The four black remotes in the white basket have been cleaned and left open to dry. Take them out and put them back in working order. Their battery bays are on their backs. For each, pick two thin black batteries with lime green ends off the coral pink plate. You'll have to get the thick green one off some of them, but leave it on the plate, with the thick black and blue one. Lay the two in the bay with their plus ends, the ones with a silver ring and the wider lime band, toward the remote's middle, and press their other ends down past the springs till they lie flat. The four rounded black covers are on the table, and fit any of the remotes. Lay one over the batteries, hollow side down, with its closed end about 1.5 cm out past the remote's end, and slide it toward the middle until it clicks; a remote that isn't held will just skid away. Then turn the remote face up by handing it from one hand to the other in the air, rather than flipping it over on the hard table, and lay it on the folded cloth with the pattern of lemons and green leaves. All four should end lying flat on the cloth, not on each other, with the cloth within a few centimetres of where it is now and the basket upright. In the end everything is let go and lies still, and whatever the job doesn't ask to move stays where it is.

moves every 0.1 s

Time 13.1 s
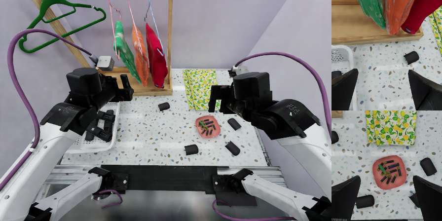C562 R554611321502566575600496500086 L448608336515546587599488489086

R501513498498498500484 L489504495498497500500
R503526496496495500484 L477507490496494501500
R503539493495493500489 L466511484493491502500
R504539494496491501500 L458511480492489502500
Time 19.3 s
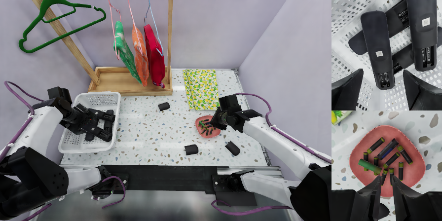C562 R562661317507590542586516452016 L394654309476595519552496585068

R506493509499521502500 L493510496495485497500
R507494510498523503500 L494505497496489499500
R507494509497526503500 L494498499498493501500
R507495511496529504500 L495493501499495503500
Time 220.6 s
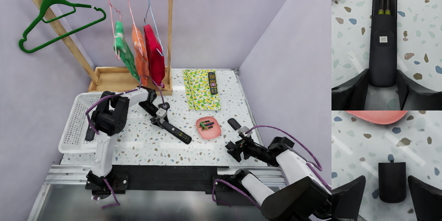C562 R586671287453570554578503563069 L498673319574544449444498417046

R504508504502498497500
R504508504502498497500
R504510504501498497500
R505509505501498498500
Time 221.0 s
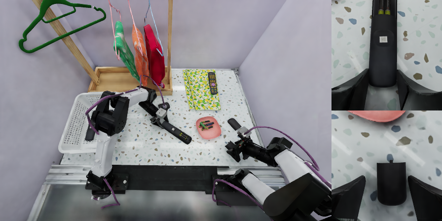C562 R587673288454570554578502563069 L498673319574544449444498417046

R505506505502498497500
R504504504502498497500
R503502503502498497500
R502501503501498498500
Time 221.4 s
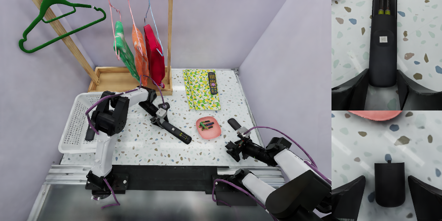C562 R587674288454570555578502563069 L498673319574544449444498417046

R502501503501498498500
R502501502501498498500
R503501502
R502501501
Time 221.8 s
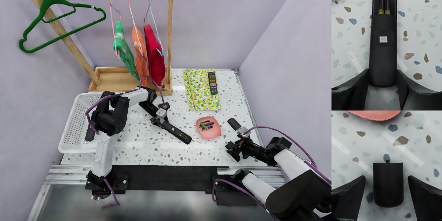C562 R588674289454570555577501564069 L498673319574544449444498417046

hold
hold
hold
hold
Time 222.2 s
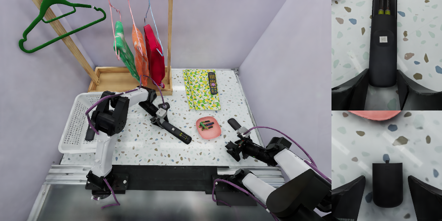C562 R588675289454570555577500564069 L498673319574544449444498417046

R501500500500500499460
R501500500500500499460
R501500500500500499460
R501500500500500500460
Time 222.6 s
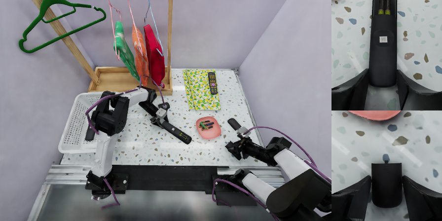C562 R588675289454570555577500564050 L498673319574544449444498417046

R501500500500500500460
R501500500500500500460
R496488498
R492476497500499500490
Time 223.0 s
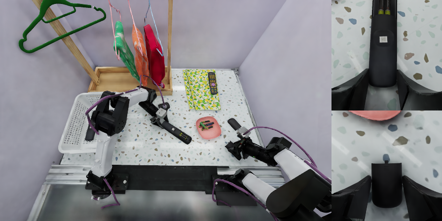C562 R588674289455570555577499564050 L498673319574544449444498417046

R479472492500498500490
R468472488500496501490
R458478482498496504490
R465488481495499506490
